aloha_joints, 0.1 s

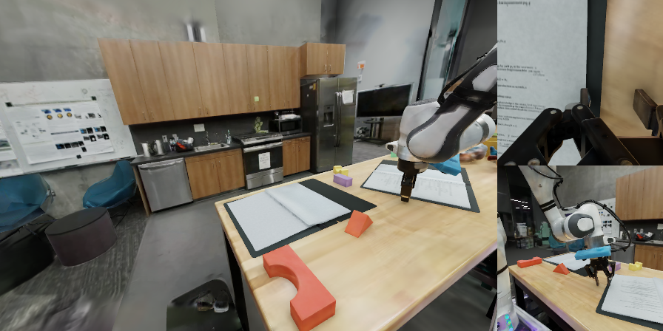R joints -30 -10 -12 -158 -27 158 -29, 314 -282 16, 4 -21 -98, -17 96 -21, 45. Camera 152 499 369, 81 -51 -30, -56 -82 -10
[-0.524, -0.177, -0.213, -2.766, -0.463, 2.756, -0.498, 0.53]

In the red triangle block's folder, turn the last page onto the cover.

[-0.529, -0.174, -0.213, -2.760, -0.466, 2.754, -0.497, 0.53]
